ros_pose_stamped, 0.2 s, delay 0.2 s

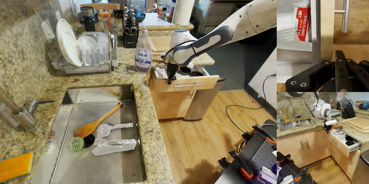R 707 13 101, -1 0 -100, -88 48 1, 1. Camera 262 617 680, 58 -44 -68, -59 -81 2
pose: {position: {x: 0.7072, y: 0.0131, z: 0.1012}, orientation: {x: 0.509, y: -0.861, z: -0.001, w: 0.005}}
gripper: {position: 0.0006}

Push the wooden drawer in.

pose: {position: {x: 0.7105, y: 0.0133, z: 0.1000}, orientation: {x: 0.512, y: -0.859, z: -0.001, w: 0.001}}
gripper: {position: 0.0004}
